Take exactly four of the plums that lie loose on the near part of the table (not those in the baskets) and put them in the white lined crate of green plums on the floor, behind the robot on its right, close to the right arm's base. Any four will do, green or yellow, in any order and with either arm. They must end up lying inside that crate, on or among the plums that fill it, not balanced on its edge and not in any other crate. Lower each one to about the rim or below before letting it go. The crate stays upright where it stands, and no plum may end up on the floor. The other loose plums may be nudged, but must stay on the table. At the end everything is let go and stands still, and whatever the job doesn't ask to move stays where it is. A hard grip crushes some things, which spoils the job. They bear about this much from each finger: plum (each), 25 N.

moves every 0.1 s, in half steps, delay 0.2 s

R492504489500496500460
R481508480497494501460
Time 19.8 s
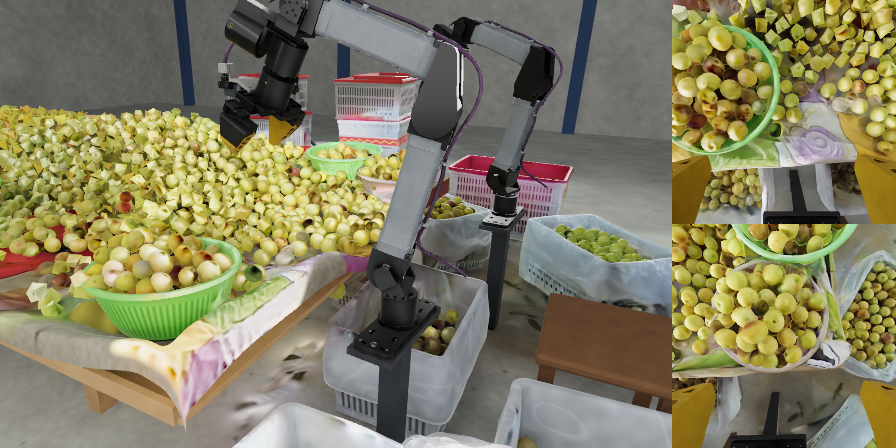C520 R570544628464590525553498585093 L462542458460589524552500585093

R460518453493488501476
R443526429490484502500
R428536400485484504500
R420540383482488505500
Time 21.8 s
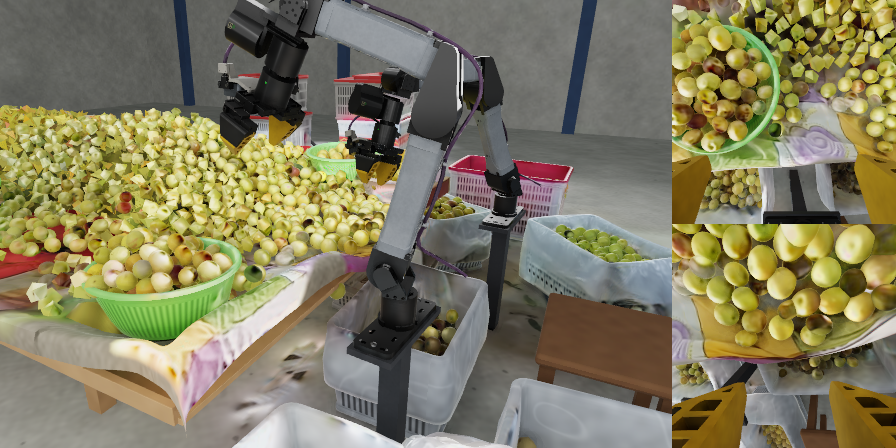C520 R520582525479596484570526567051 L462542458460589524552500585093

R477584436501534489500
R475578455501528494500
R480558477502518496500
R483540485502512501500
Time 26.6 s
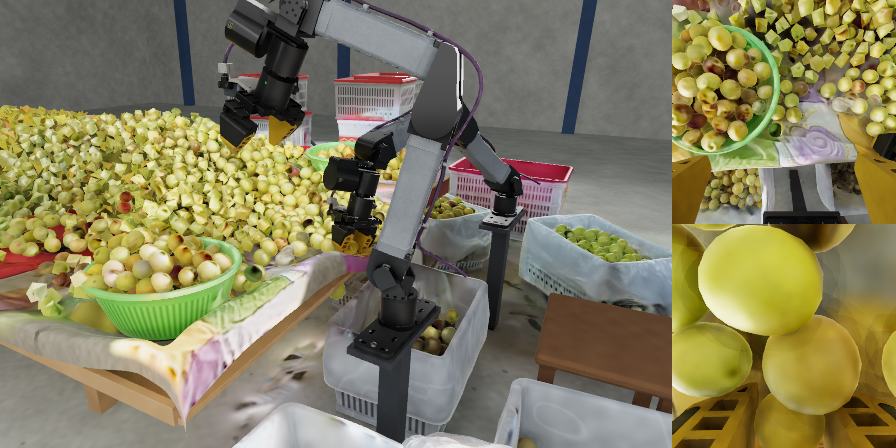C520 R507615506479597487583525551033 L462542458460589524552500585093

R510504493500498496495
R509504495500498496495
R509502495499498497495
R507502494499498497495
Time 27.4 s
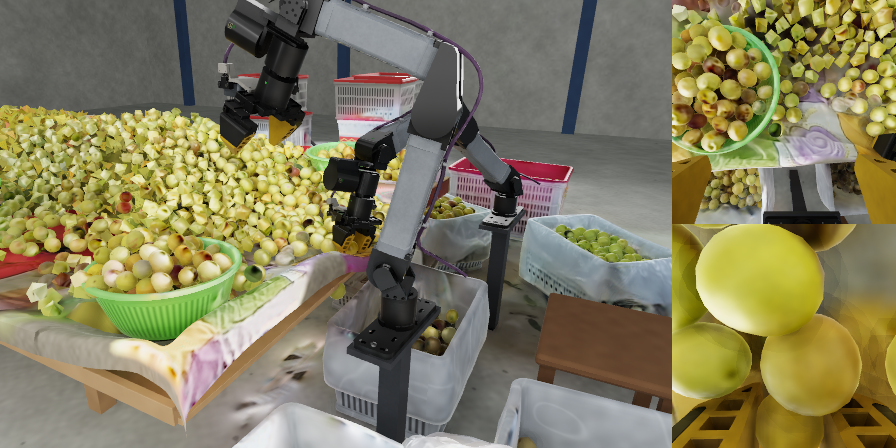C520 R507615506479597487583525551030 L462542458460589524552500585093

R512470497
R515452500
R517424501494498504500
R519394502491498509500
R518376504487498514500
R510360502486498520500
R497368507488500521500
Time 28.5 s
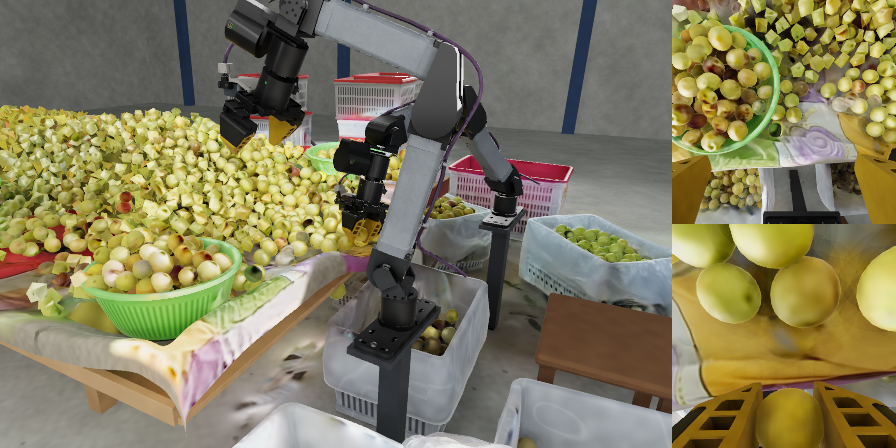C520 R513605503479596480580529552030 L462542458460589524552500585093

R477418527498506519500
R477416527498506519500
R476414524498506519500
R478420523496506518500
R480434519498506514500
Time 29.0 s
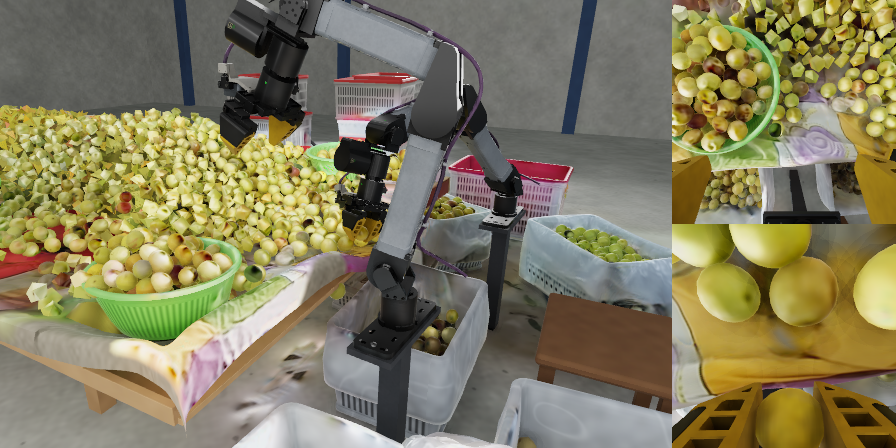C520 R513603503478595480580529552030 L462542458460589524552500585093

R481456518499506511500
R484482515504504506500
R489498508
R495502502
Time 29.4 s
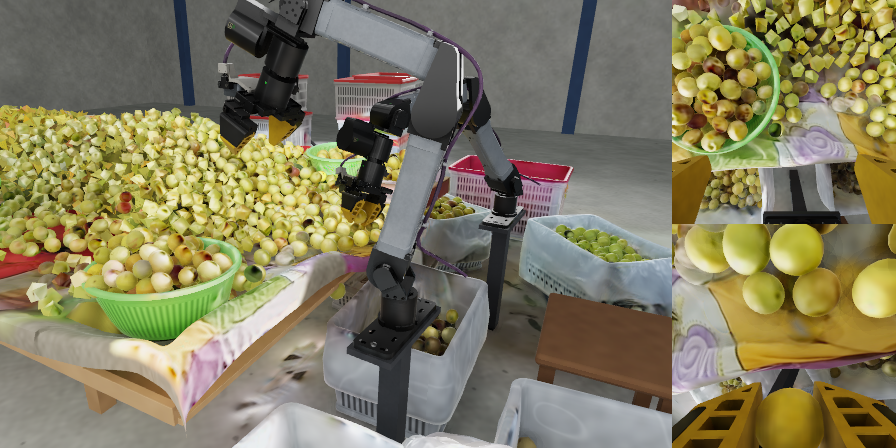C520 R511595505472594478579535550030 L462542458460589524552500585093

R496504498
R497506496
R499506497
R499508497
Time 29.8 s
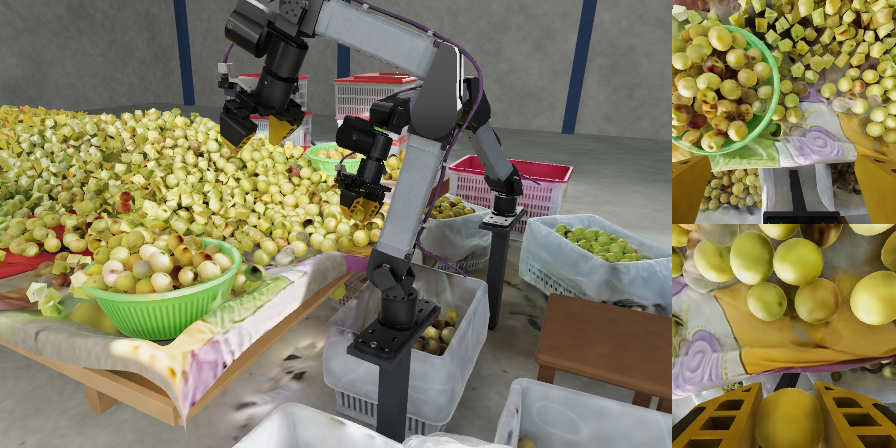C520 R510594506471594479579535549030 L462542458460589524552500585093

R501510498
R501510498
R501510498
R501510498
R501510498
R501510498
R501510498
R501510498
R501508498
R501506498
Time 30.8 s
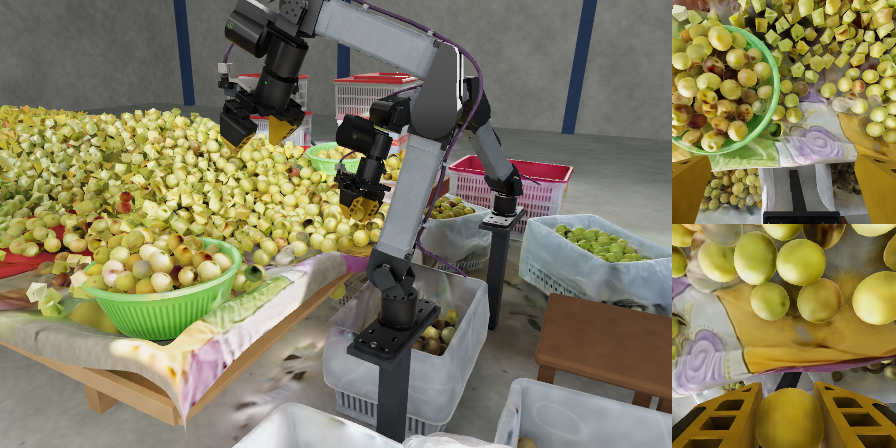C520 R510594505471593479579535550030 L462542458460589524552500585093

hold
hold
hold
R506486507
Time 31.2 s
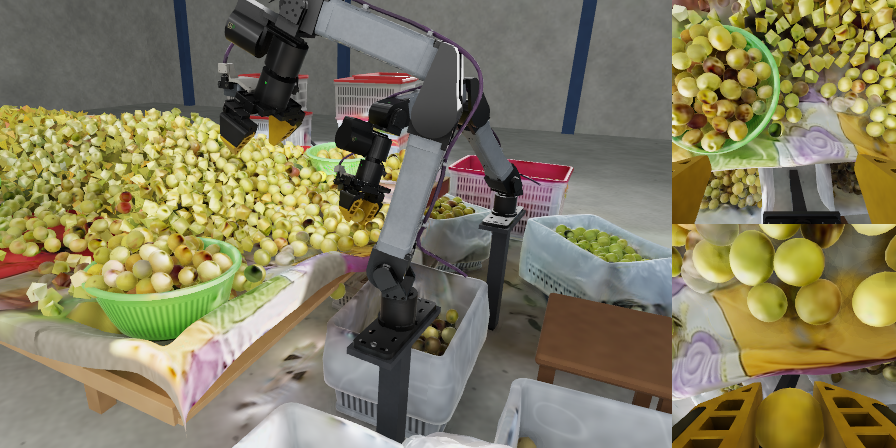C520 R510595505472594480579535550030 L462542458460589524552500585093

R510474516
R518452546500502500500
R525430578502506501500
R535408624502510501500
R542390652503514504500
R549392664503514504500
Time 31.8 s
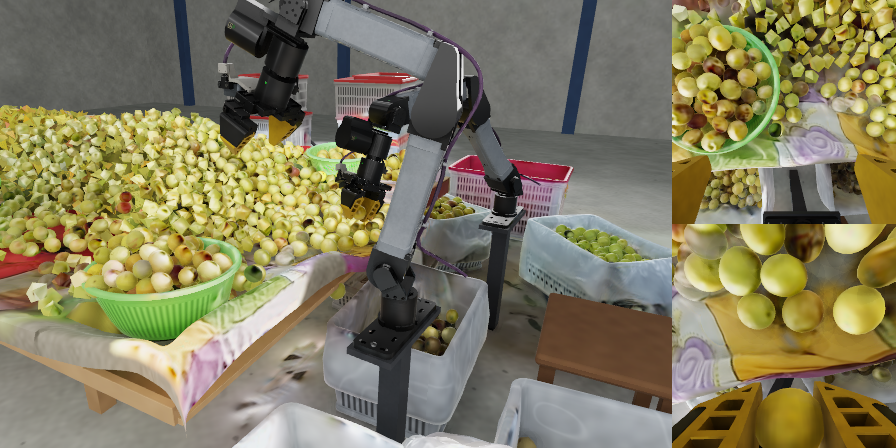C520 R512592514474595483581531549030 L462542458460589524552500585093

R557408666505514503500
R570432663507514499500
R577446662508514497500
R584450661509516495500
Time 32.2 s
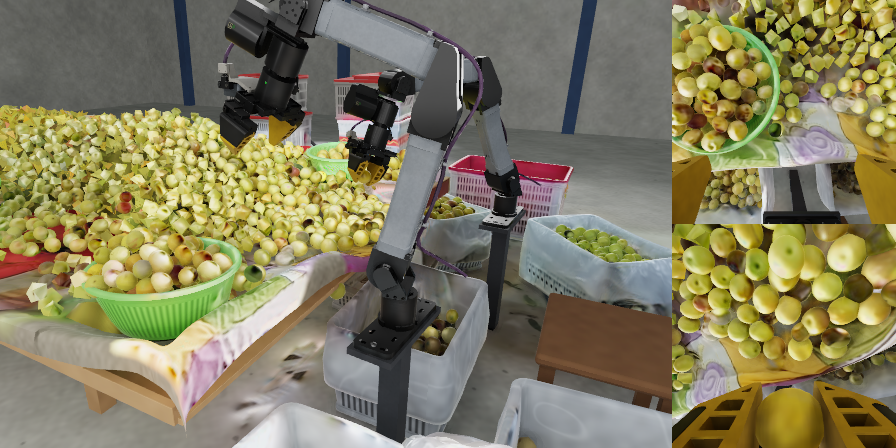C520 R517578541470595488585532541030 L462542458460589524552500585093

R587452658509516495500
R596456653507518494500
R606464651508518493500
R616472645506520492500
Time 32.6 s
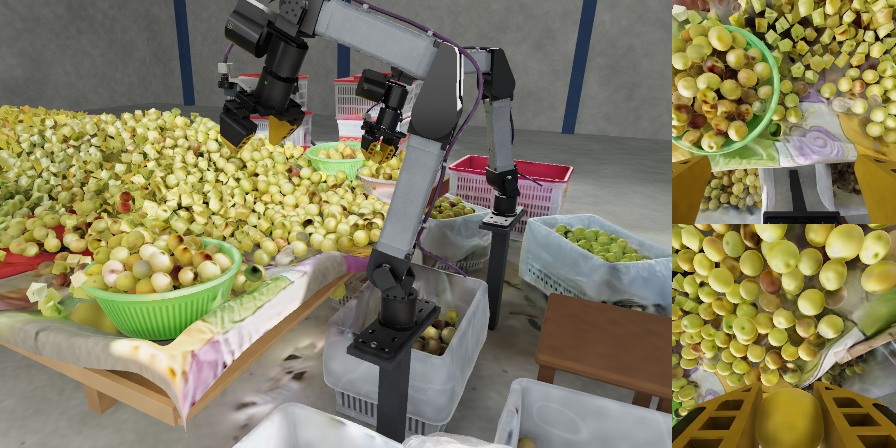C520 R527571567471596495590529531030 L462542458460589524552500585093

R621478638506522492500
R630484627505524489500
R634488620505526489500
R642492611503530488500
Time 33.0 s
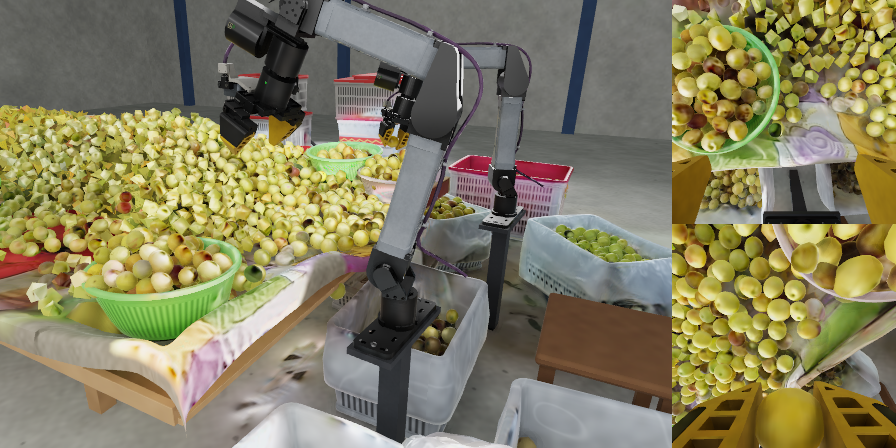C520 R542567593474596504595525516030 L462542458460589524552500585093

R648496604501534487500
R655500594501536489500
R656504586499538488500
R660508573497542488500
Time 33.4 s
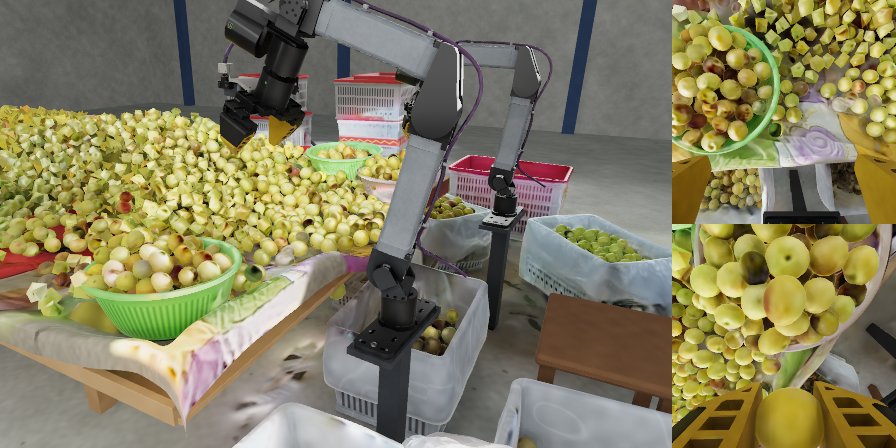C520 R563565615480597511598520494030 L462542458460589524552500585093

R659508566496544489500
R662512554493546490500
R661514547493548490500
R660520535493546492500
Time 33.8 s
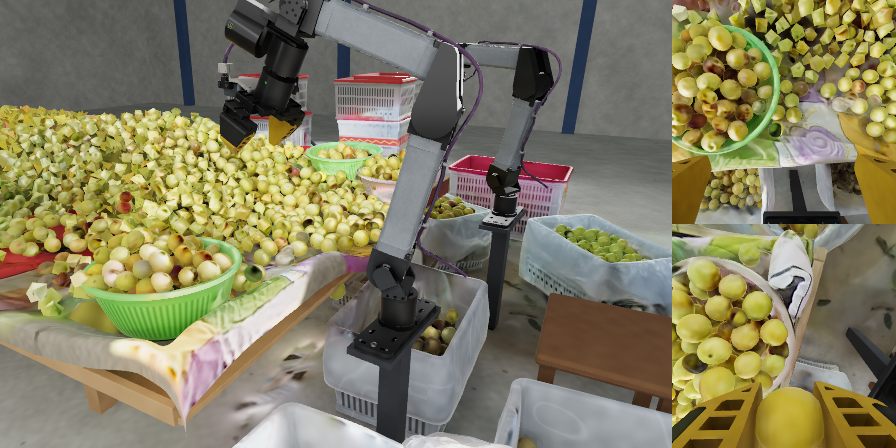C520 R588566632490598515592515464030 L462542458460589524552500585093

R659524528492546494500
R660532522489546495500
R656538520488544497500
R654546515487540499500
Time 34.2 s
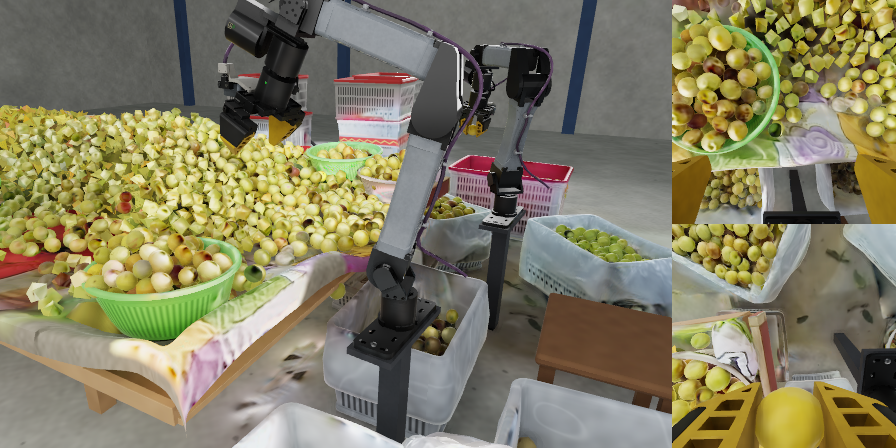C520 R616568640498599514576511436030 L462542458460589524552500585093

R654546515492538498500
R655544508496534498500
R654544506501532498500
R656542496503530499500
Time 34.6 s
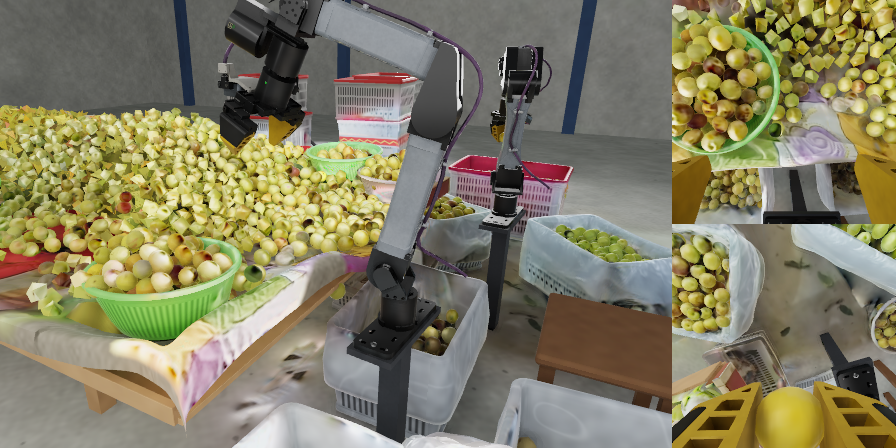C520 R643576641501600504556503417030 L462542458460589524552500585093

R658540492504528497500
R659542482504526497500
R656546474504526497500
R651550460504524497500
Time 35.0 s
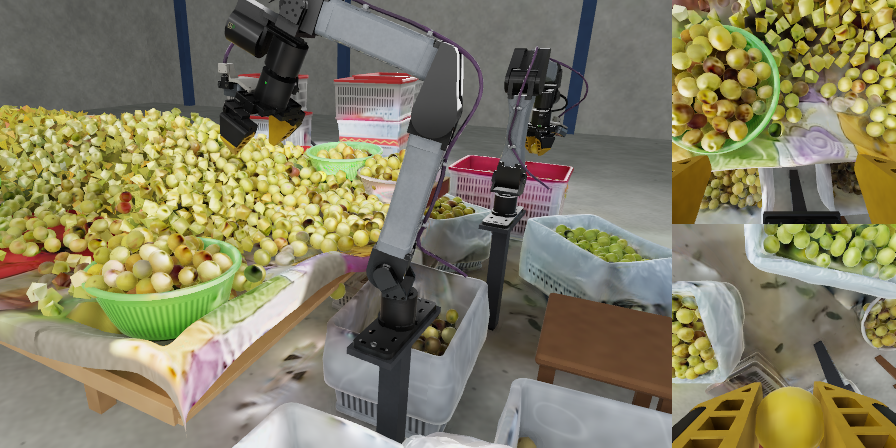C520 R669585638500600500537500407030 L462542458460589524552500585093

R648554452504522497500
R642562447504520497500
R639568444504520497500
R629578441504518497500
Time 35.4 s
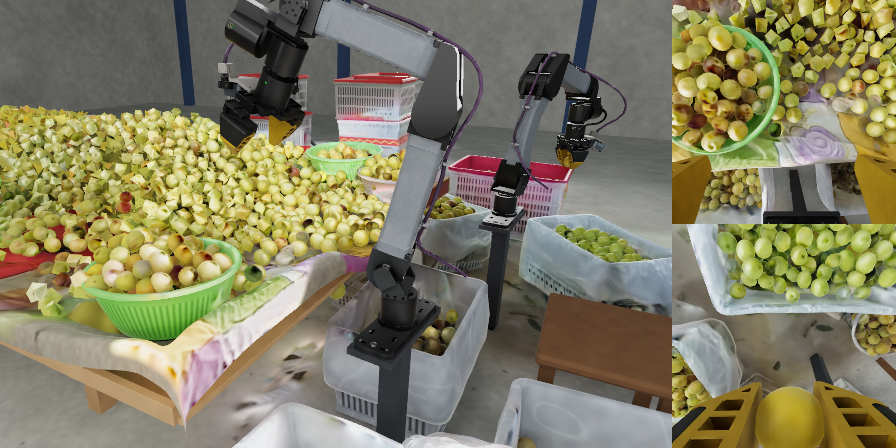C520 R694595629498600499521499402030 L462542458460589524552500585093

R622586442504516497500
R599590454502512496500
R583590464503508495500
R558582481503504495500
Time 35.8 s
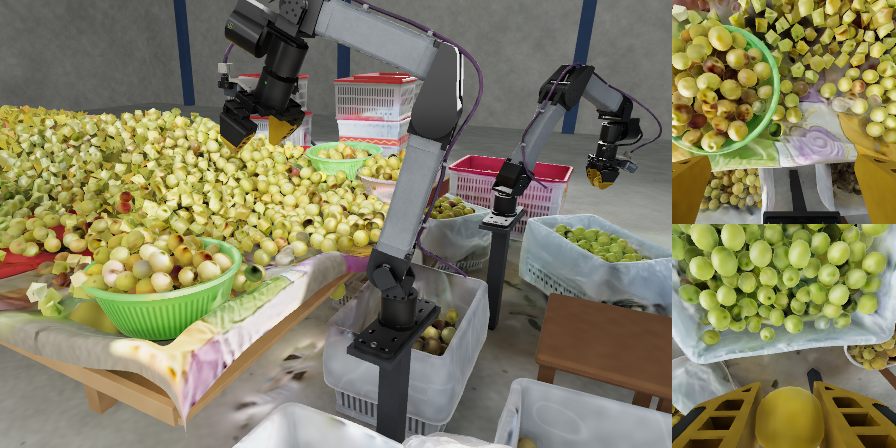C520 R713610618495600498510499400030 L462542458460589524552500585093

R547572489503502493500
R535552496504502491500
R525540498504502491500
R516522499503502493500
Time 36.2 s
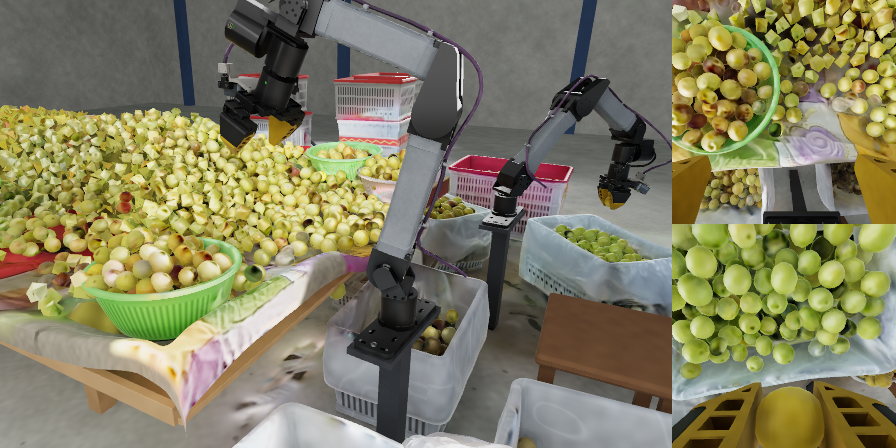C520 R719623615495600498508499400030 L462542458460589524552500585093

R506516496
R496514494
R494514493
R493514492
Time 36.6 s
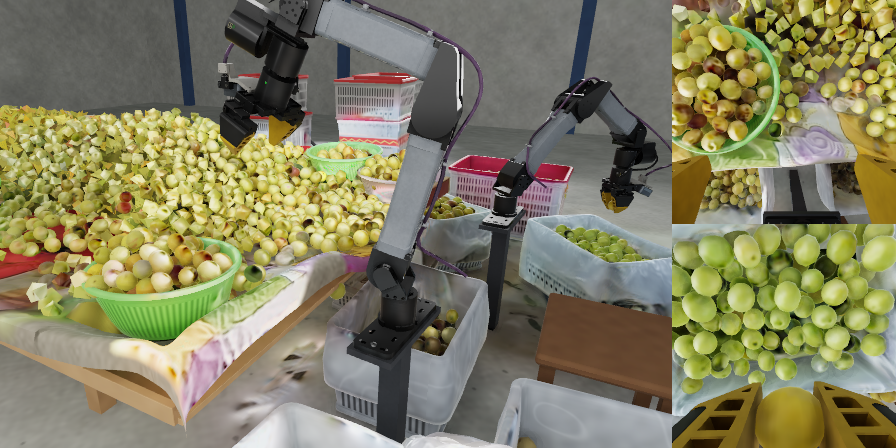C520 R722624616499600500508500400030 L462542458460589524552500585093

R491514491
R492510494
R495504497
hold
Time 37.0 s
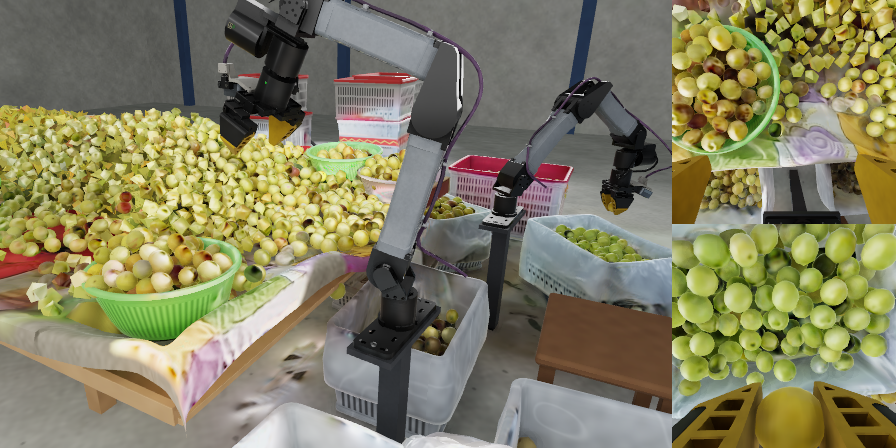C520 R721626615498600499507499400030 L462542458460589524552500585093

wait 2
R499510502
R499520502
R499550502
R499576502
R501594503
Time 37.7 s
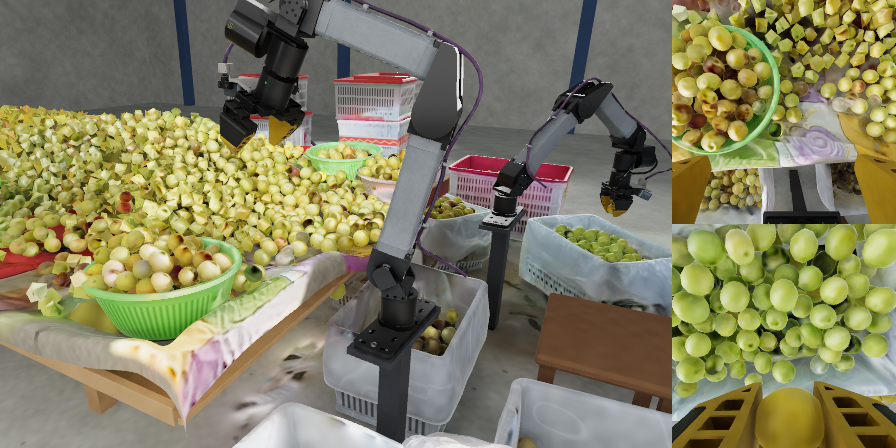C520 R721628615498600499507499400030 L462542458460589524552500585093

R505598503
R511586505
R514574507503500493500
R516558508503500493500
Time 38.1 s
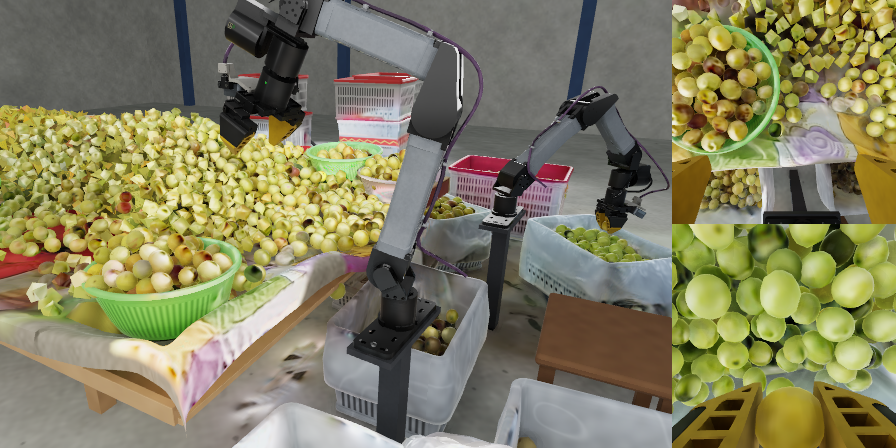C520 R719645614495600498507499400030 L462542458460589524552500585093

R514548507503500495500
R513534506
R511524505
R511510505
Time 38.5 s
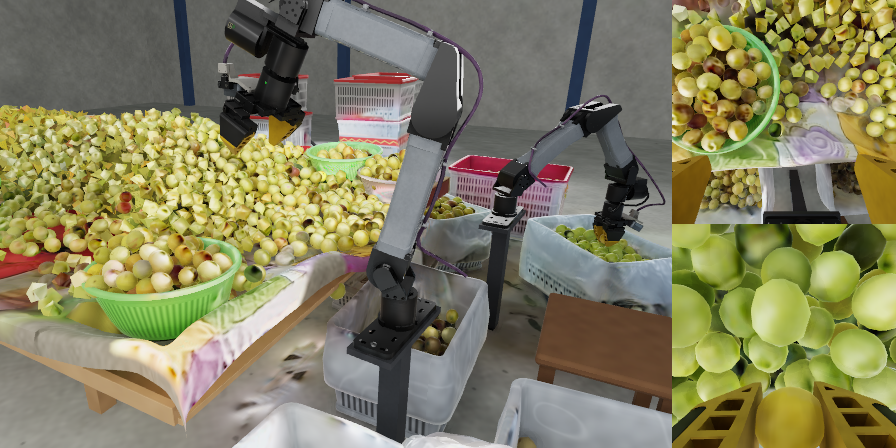C520 R719654614496600499507499400030 L462542458460589524552500585093

R513500506
R511498505
R509498504
R509496504
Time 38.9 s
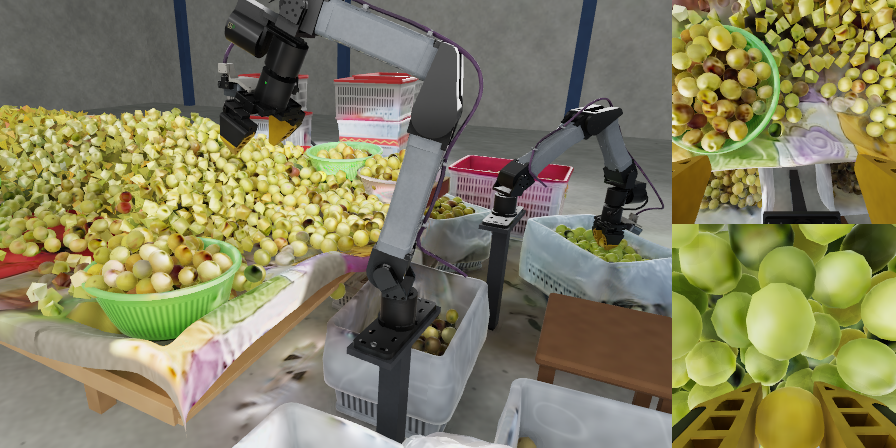C520 R720655614497600499507499400030 L462542458460589524552500585093

R507498503
R507498503
R507496503
R507496503
R507496503
R505498504
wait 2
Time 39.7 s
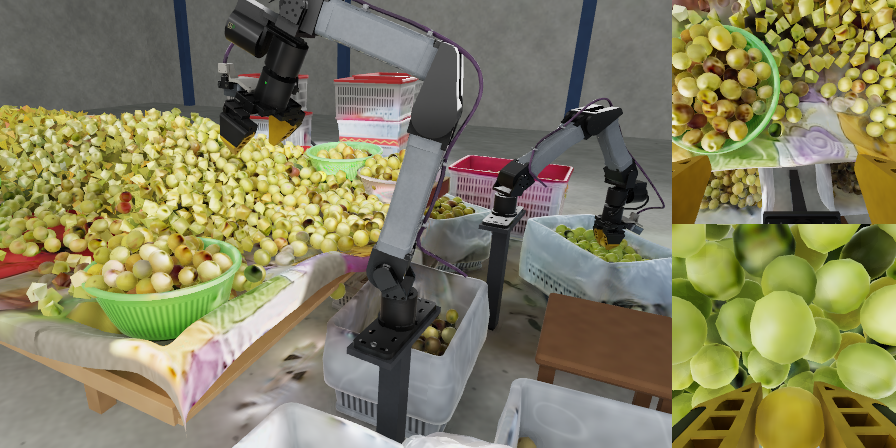C520 R721655615498600499507499400030 L462542458460589524552500585093

hold
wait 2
R500500500500500500526
R500500500500500500526
R500500500500500500514
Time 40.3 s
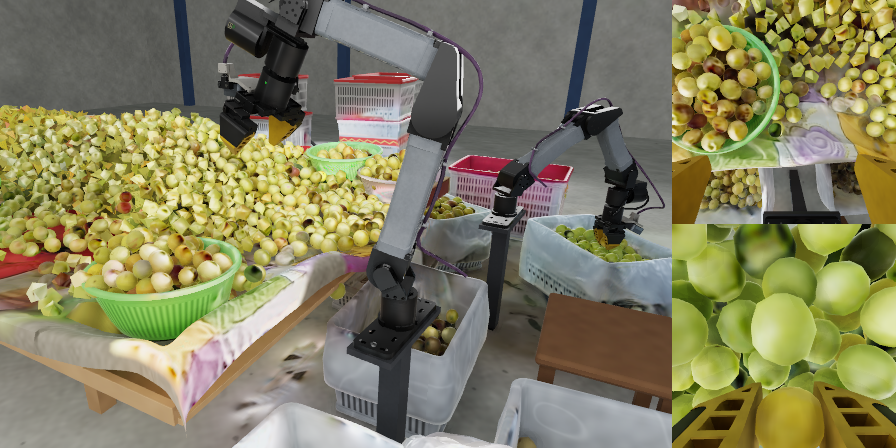C520 R721655615498600499507499400040 L462542458460589524552500585093

hold
hold
hold
R500482500
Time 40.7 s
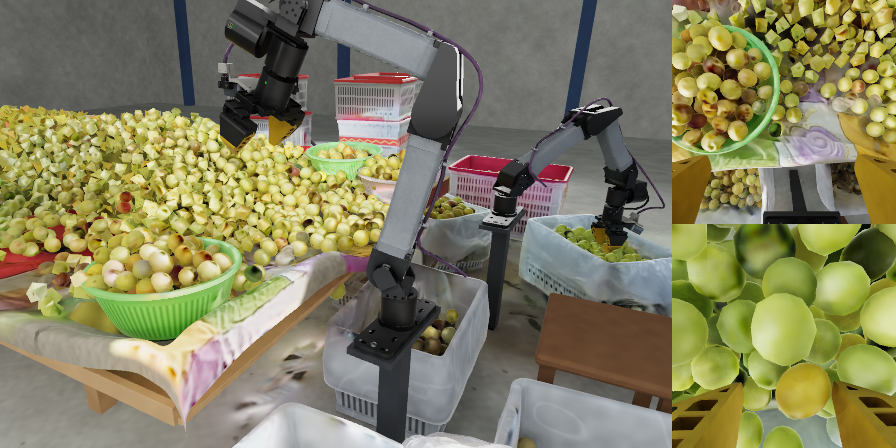C520 R721655615498600499507499400055 L462542458460589524552500585093

R497466501
R492428503
R484390506500496500500
R470338517502488496500
R458304524503482493500
R429302538503470495500
R408316545501462498500
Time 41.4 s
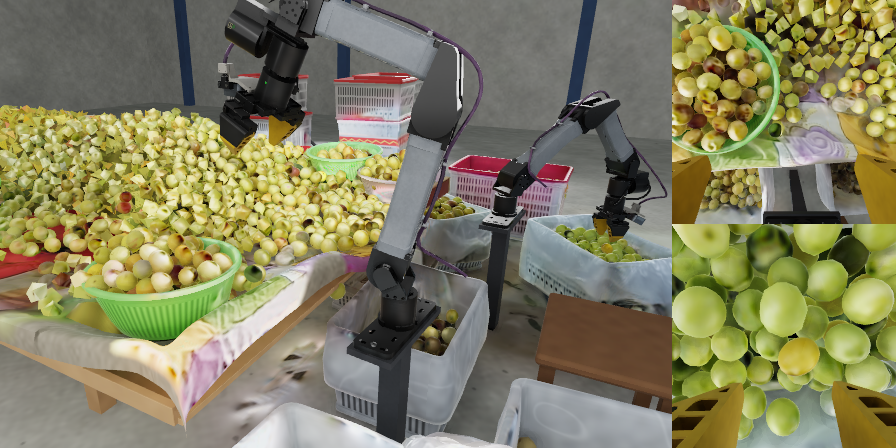C520 R720639616500600500509500400055 L462542458460589524552500585093

R383340547497454501500
R371356544496450503500
R358368544496444503500
R354374544497440501500
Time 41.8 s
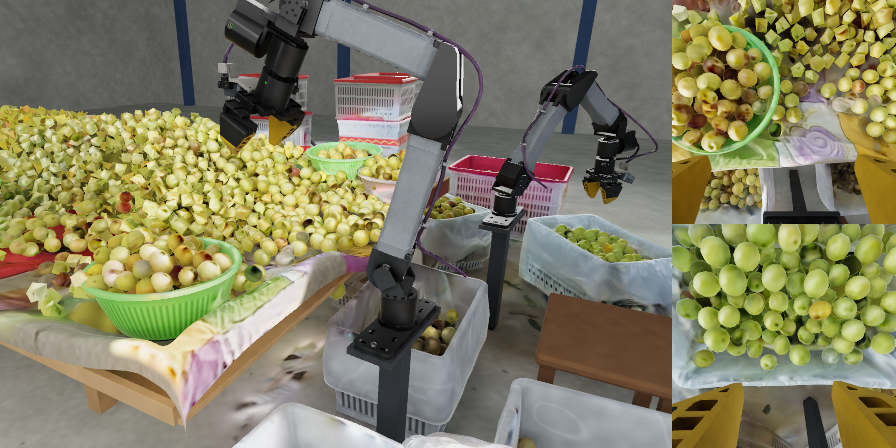C520 R709612626506600503530501404055 L462542458460589524552500585093

R344386542497434501500
R336396538497430501500
R330408529496426498500
R325418520496424498500
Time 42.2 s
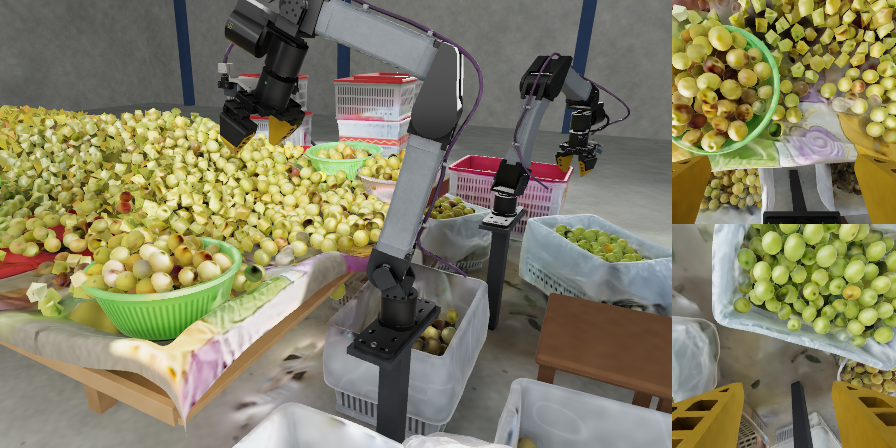C520 R689594637508600506559500419055 L462542458460589524552500585093

R322426507496418498500
R324432499497416496500
R326440485497414496500
R330446476497412496500
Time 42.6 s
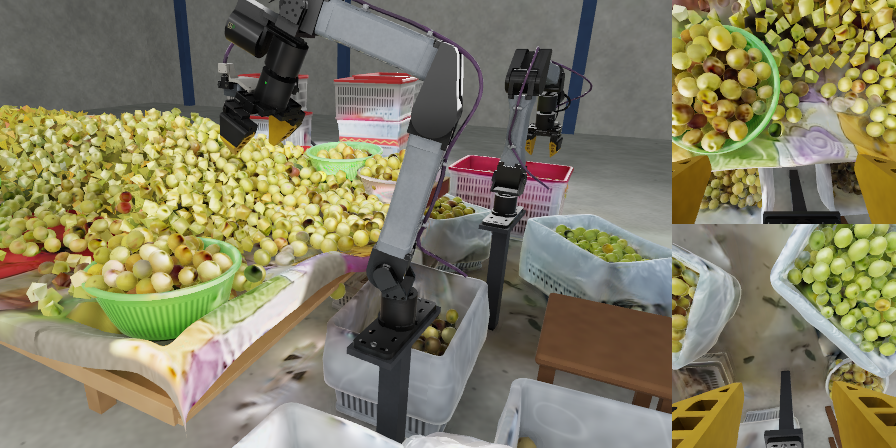C520 R663582645507599510587499451055 L462542458460589524552500585093

R339454462495412496500
R346460457495412496500
R354468445495412496500
R362470440495412496500
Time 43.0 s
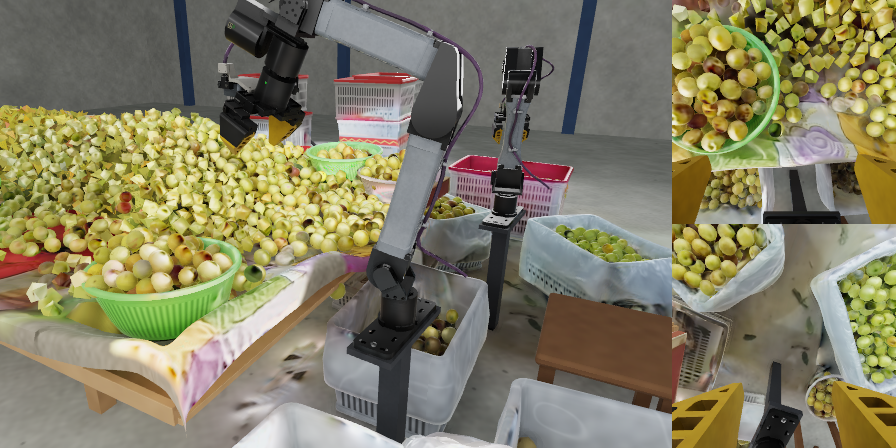C520 R636574647504599514600497497055 L462542458460589524552500585093

R369474435497412496500
R377476432498412495500
R383476430500412496500
R388476428500412496500
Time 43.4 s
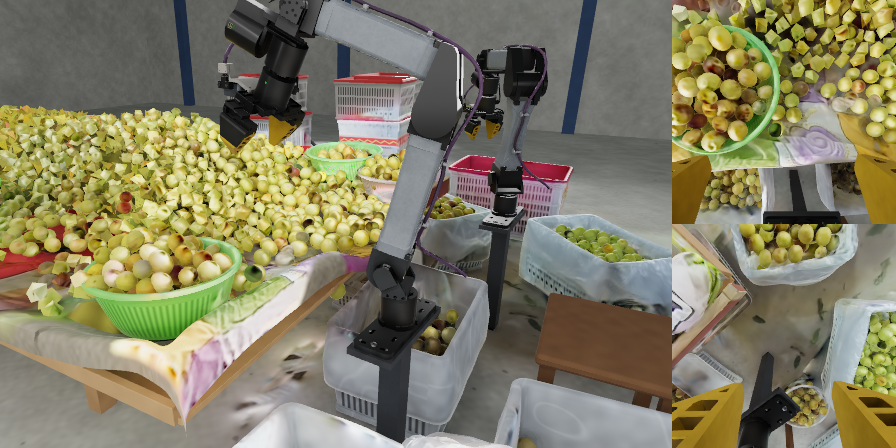C520 R612570641499599513590495544055 L462542458460589524552500585093

R393474426502412496500
R396472425505412498500
R400474422505414498500
R401476418505414498500
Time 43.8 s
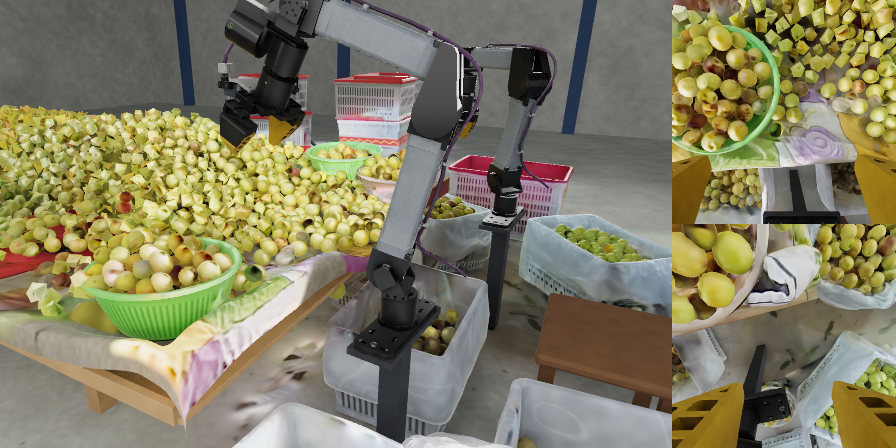C520 R592569632495599511558494581055 L462542458460589524552500585093

R403480415504414497500
R406486414504414497500
R406494408503412495500
R407494401504412495500
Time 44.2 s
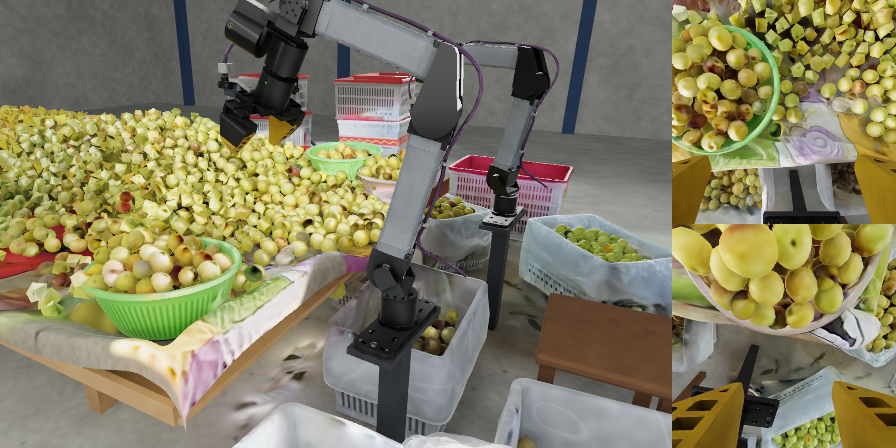C520 R573566619490599509515492599055 L462542458460589524552500585093

R404494393504412497500
R405494387505412498500
R407498377504414500500
R408502371504414500500
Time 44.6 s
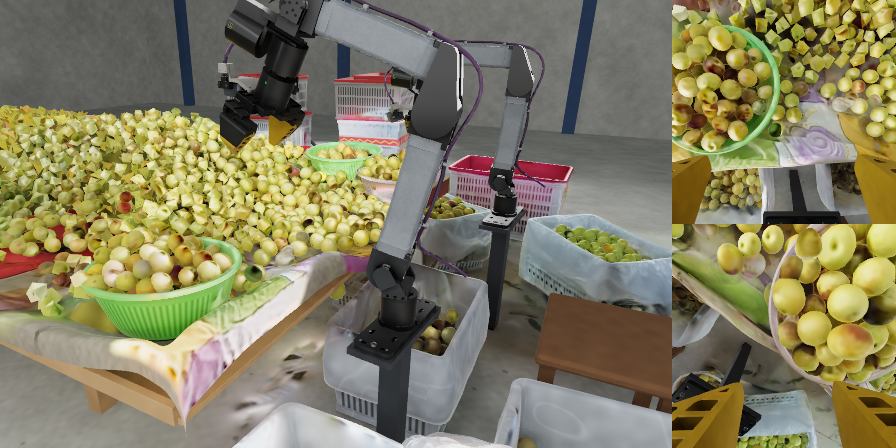C520 R554567602489599505467492594055 L462542458460589524552500585093

R413506364505418503500
R415510361505422504500
R421514357505426504500
R424518356504428506500
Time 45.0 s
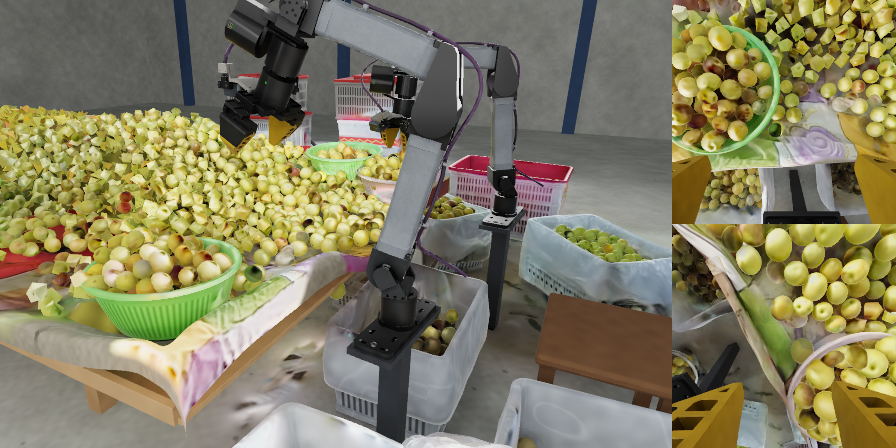C520 R539570579491600501429493570055 L462542458460589524552500585093

R429526354503432508500
R437532351503436508500
R444542350501440507500
R448550352501444507500
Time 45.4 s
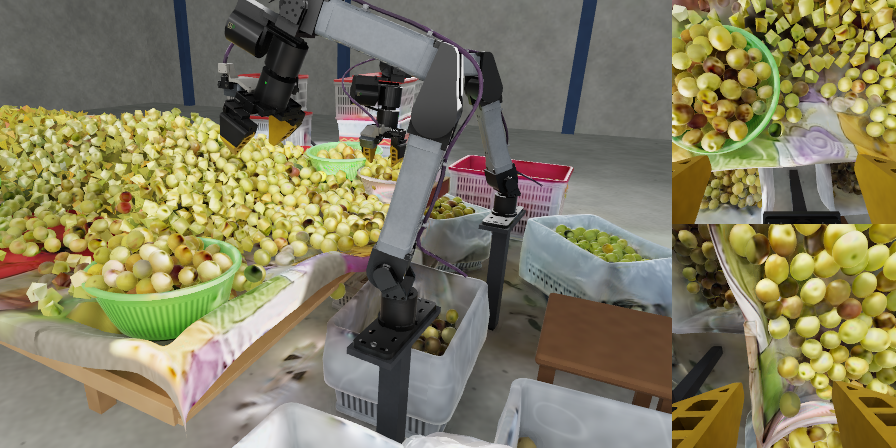C520 R527575555491600499408492539055 L462542458460589524552500585093

R456564367501452507500
R463574381501458507500
R472576414499468506500
R472572436498476508500
